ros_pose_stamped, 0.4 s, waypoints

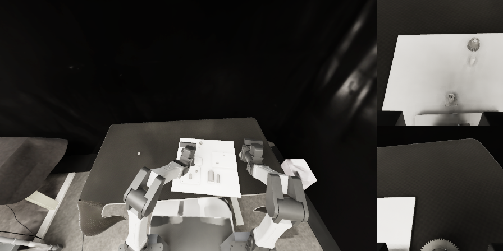R 460 -327 56, 86 -14 -50, -16 -99 0, 30. L 450 25 27, 78 -13 -61, -16 -99 0, 24. Camera -58 20 865, 70 0 -72, -2 -100 -2
right_pose: {position: {x: 0.4598, y: -0.3267, z: 0.0556}, orientation: {x: 0.863, y: -0.070, z: 0.499, w: 0.040}}
right_gripper: {position: 0.0298}
left_pose: {position: {x: 0.4502, y: 0.0246, z: 0.0267}, orientation: {x: 0.894, y: -0.070, z: 0.442, w: 0.036}}
left_gripper: {position: 0.0238}

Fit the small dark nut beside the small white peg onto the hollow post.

right_pose: {position: {x: 0.4718, y: -0.2770, z: 0.0963}, orientation: {x: 0.860, y: -0.031, z: 0.509, w: 0.018}}
right_gripper: {position: 0.0000}
left_pose: {position: {x: 0.4514, y: 0.0402, z: 0.0635}, orientation: {x: 0.894, y: -0.058, z: 0.444, w: 0.026}}
left_gripper: {position: 0.0363}
